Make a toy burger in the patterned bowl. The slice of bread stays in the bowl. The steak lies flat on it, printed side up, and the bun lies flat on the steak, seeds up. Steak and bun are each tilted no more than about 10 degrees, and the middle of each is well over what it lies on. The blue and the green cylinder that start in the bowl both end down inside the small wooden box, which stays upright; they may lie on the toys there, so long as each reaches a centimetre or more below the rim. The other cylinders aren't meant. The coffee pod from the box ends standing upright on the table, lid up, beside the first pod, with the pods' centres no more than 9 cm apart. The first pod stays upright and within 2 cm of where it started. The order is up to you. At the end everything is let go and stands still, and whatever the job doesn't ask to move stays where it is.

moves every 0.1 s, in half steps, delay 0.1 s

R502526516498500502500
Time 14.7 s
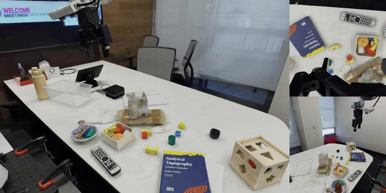C525 R458539409516598494423517561087e368449327

R504552530496500502500
R506572544494500502500
R508586552492502502460
R510590556490502502460
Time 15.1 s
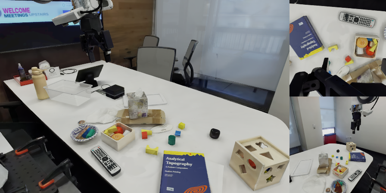C525 R458545412515599492422516560085e371448331

R514588556490502502462
R516560544492502500472
R520556544492502500482
R520558548492502500491
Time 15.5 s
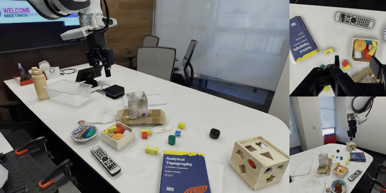C525 R458558419513599488422517560050e380448340

R520568552492502500500
R516554544494502500500
R518560546492502500500
R518564548492502498500
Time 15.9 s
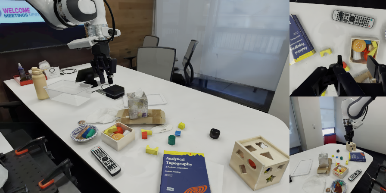C525 R459567423511598486421517559046e386449348

R520574554492502498500
R516558546494502498500
R518564546492502500500
R520566548492502500500
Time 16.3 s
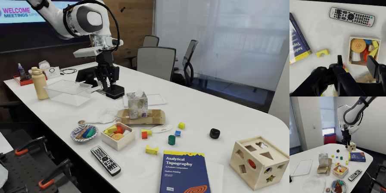C525 R460578429510598482421519559046e394452357

R520574554492502500500
R518560544494502500500
R518566546494502500500
R520570548492502500500
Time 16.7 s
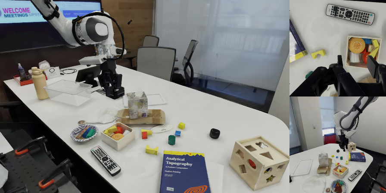C525 R461588434508597479421519558046e401456366

R520578552492502498500
R518560544494502498500
R518566544494502498500
R520570544492502498500
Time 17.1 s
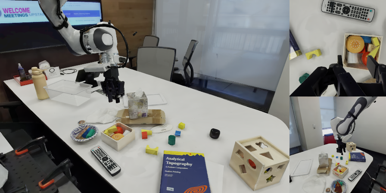C525 R462598439507597476421520558046e408462374

R522580548492502498500
R520564538494502498500
R522570538492502498500
R526574536492502498500
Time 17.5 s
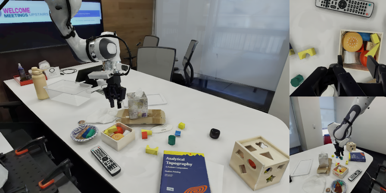C525 R463608444505596473421520557046e413470381

R528582540490502498500
R524564532492502498500
R524570528490502498500
R526570522490502498500
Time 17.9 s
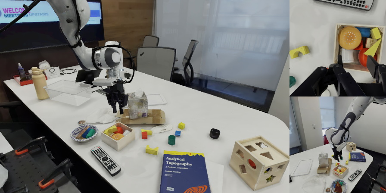C525 R464619449504596471421520557046e417478388

R526572518488500498500
R524564516488500498500
R524556510490500498500
R522546504492502496500
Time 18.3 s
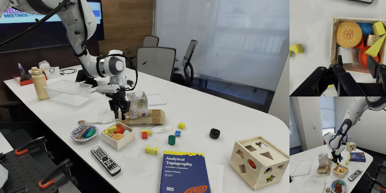C525 R466630451503595469420521557046e421487393

R522536500492502496500
R520526498494500496500
R518520500494500496500
R516518500494500496500
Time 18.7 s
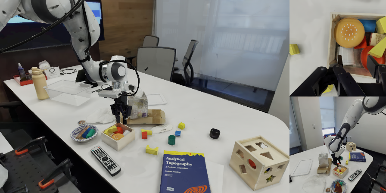C525 R467636451502595468420521557046e423492396

R516516500496500494500
R516518498496500494500
R516518498496500494500
R514512500496500494500
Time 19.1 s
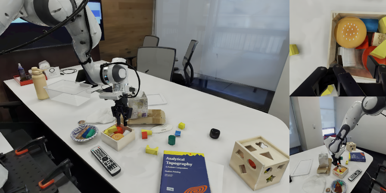C525 R468638451502594467420522556046e423494396

R514508502
R512504504
R512502504
R512500504
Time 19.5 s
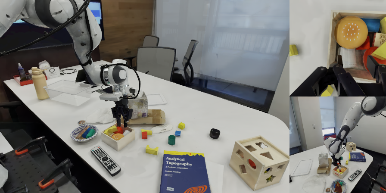C525 R468640450502594466420522556046e423496397

R510500502
R506500500
hold
hold
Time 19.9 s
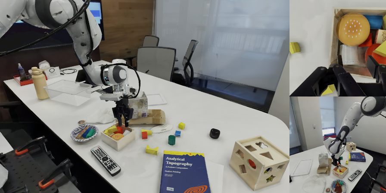C525 R469640451505594466421524556046e423496398

hold
hold
hold
hold
R502514498
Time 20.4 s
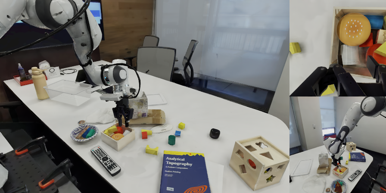C525 R470640451505594465421525556046e423497398

R504530498500498502500
R508546496
R510554496
R512554498
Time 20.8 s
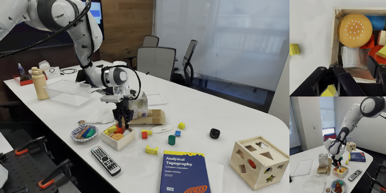C525 R470643450504593464421525556046e424499398

R512552502
R512546506506498500500
R512540506506498500500
R512532506506498500500
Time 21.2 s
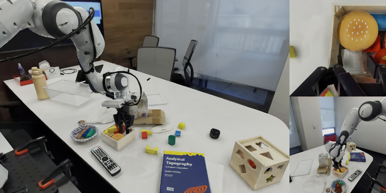C525 R471650448504593463421526556046e425504400

R510526506506498500500
R508520506506498500500
R506514506506498500500
R504510506506498500500
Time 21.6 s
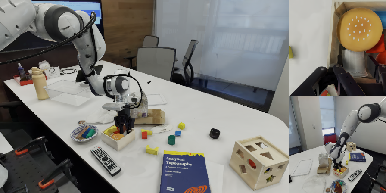C525 R471653448504593463421526555046e425506400

R504508508506498500500
R504506508506498500460
R504506508506498502460
R502506506506498502460
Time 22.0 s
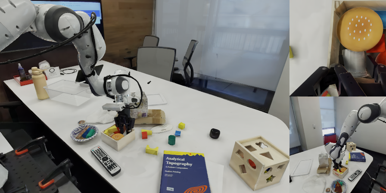C525 R471653448504593463421526555041e425506400

R502508506506498502461
R502506504504498502461
R500506502504498502461
R498506500
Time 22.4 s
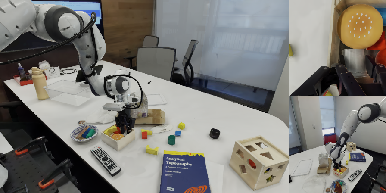C525 R472653449505593464421525556039e426506400

R498506500
R498506500
R496506500
R490498496
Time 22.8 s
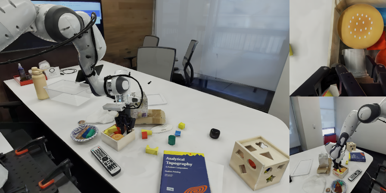C525 R472653449505593465421525555039e426506400

R484490492
R478474490
R470458488
R464434488
R460412488
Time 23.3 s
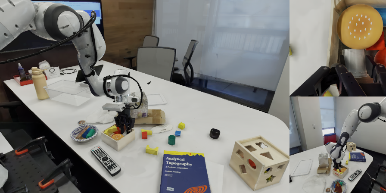C525 R472653449505594466420524556039e426505400

R460390490
R458378490
R464400484494502502490
R468426478492502502490
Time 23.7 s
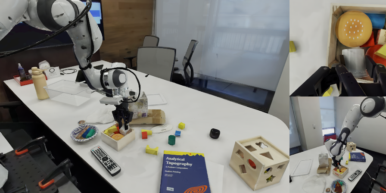C525 R469642451506595469420523555039e424497398

R472452474492504502490
R474470474492504502490
R476476478492504502490
R480474482492504502490
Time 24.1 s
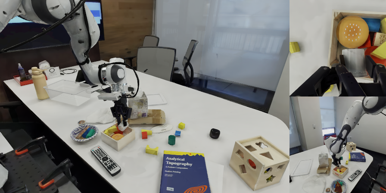C525 R468638450506595468419523554039e422493396

R484474486494504502490
R488476492
R490484496
R494494498
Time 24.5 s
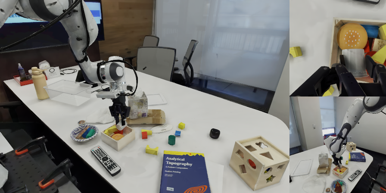C525 R466635448505594465420524554039e421491396

hold
R500508500
R502508502
R504506504
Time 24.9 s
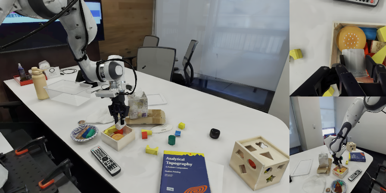C525 R465634448504594465420524555039e420489395

R504506504
R504506504
R504506504
R504506504
R504506504
R504462504
R504418504
R482414508504512490490
R456420510504522480490
R428444506504530472490
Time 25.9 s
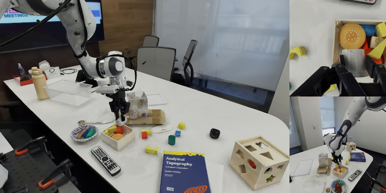C525 R466628450505594467423525559039e418486394

R412466502504534468490
R414482502506536464490
R424488502508536460490
R432488500508534460490
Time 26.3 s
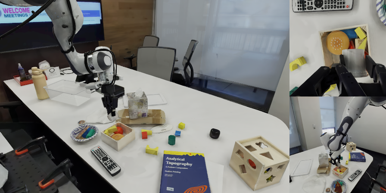C525 R452624454512594467440533573039e410481396

R436488502508534460490
R438486504510534460490
R438486506510534460490
R438488508510534460490
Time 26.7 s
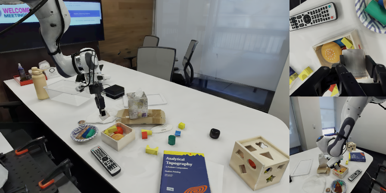C525 R441625456522591466463541584039e400480399

R438490506510534460490
R438492506508536460490
R440494506506536460490
R442498508506536460490
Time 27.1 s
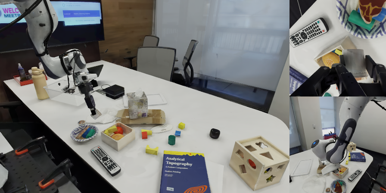C525 R429625458531588465488540591039e390480402

R444502512506534460490
R446506518506534460490
R446510522504536460490
R446512524504536460490
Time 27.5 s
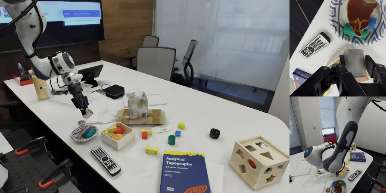C525 R417625459539583461513537592039e380482405

R442514524506538460490
R440518524506538462490
R438520524506540462490
R440522526506540462490
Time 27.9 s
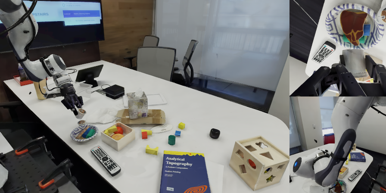C525 R407627462546576455538529588039e371489409

R440524528506538462490
R440528528506538462490
R440532528506538464490
R446540528506538464490
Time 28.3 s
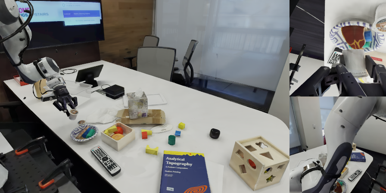C525 R396629464550569448559517579039e364499412

R456546528506536466490
R472542524504528472490
R486542520502518482490
R498538516500510488490
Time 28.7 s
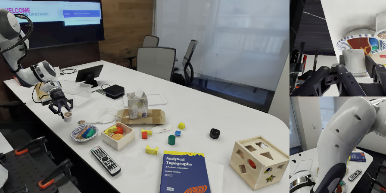C525 R388635466550564441573504568039e359512415

R502532514500506492490e482562504
R502526512500506494490e480552502
R502522510
R500518508
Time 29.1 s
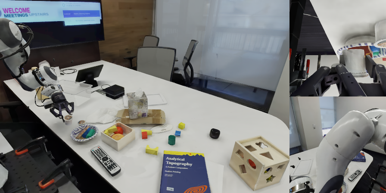C525 R388640467550562440577501564039e357520416

R500518506
R502518506
R504512506498502498490e486532498
R504506506e486526498
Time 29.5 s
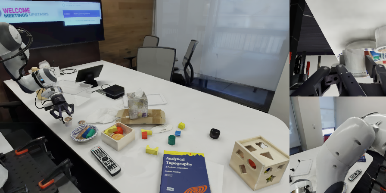C525 R388643467550562440577500564039e356523416

R506502506
R504500504
R504498504
R506496504
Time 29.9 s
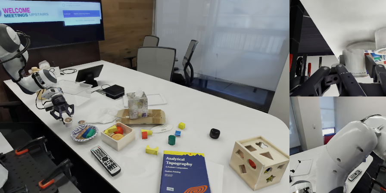C525 R388644467550562439578498563039e354526416

R504498504
hold
hold
hold
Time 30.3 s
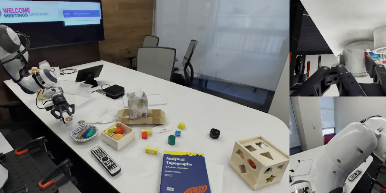C525 R388644468550561439577500563039e354527416

hold
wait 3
R498514500
R496528502
R496540502
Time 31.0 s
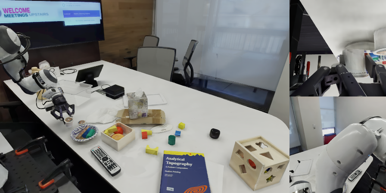C525 R388644468551561439577500564039e354528416

R496548502
R498548502
R500544504
R500536504e500540498
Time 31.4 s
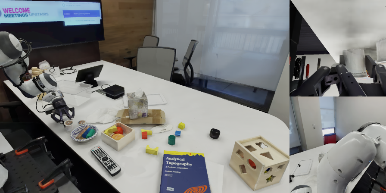C525 R387650467551561439576500565039e354533416

R500528504e498532498
R502516504
R502508502
R500504502
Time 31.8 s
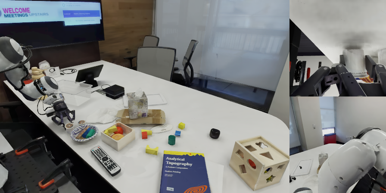C525 R387654467550561439577500563039e355538416

hold
R502502502500498500527
R502502502500498500527
R502502500500500500527
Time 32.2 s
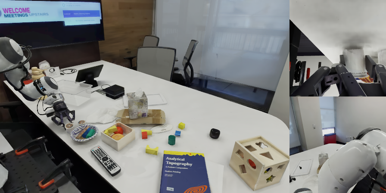C525 R387654467550561439577500564043e354538416

R502502500500500500519
R502502500500500500510
hold
hold
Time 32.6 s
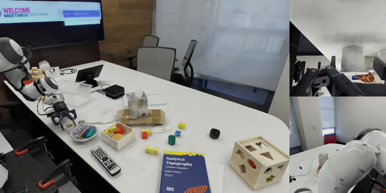C525 R387655467551561439577500564066e354538416

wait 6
R498492496
R496484492
R494468490
R492452486
R488430488
R484414488e460408488
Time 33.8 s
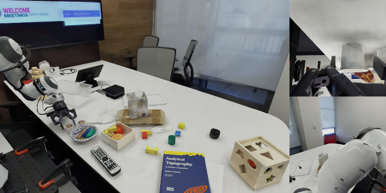C525 R387653468551561439577500564066e353536415

R498410484506492512500e456362480
R510414476512482524500
R530428464516476534504
R542436446518472540500
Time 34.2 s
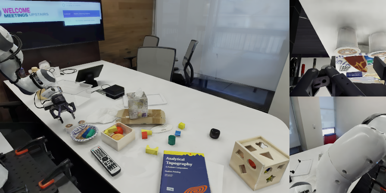C525 R388643471552566445572501569066e349524414

R550446432518470542500
R554452424518468542500
R552458422518466542500
R548462424518464544500
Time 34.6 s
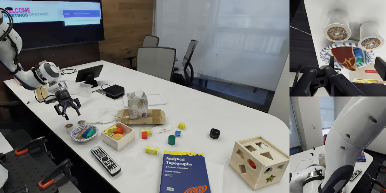C525 R398638469545580460561505579070e351503410

R546466430520462544500
R544468434520462544500
R538472436520462546500
R532474440522462546500
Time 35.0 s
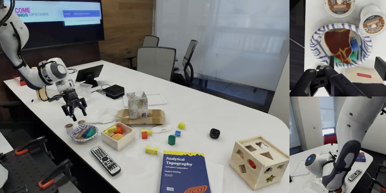C525 R409636463534590475546508589070e361489406

R530474444522462546500
R528474448524462546500
R526474454524462544500
R522476460524466542500
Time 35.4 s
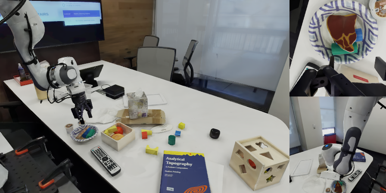C525 R420636457518598488528506596070e379480403

R508474470520474532500
R490488480514482522500
R472498488510488512500
R460508494506490508500
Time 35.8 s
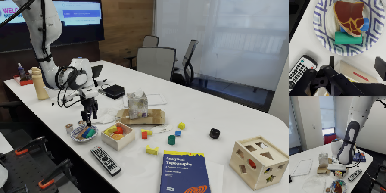C525 R427636453504600497517502599070e397477398

R458512496506492506500
R466516496506494504500
R474518494504496504500
R478518492504496504500
